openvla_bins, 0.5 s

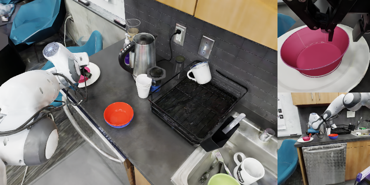R -298 -101 1046, 13 21 97, 85 48 -21, 40. Camera 910, -1 -65 -76

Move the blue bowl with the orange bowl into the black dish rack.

149 137 89 128 131 142 116
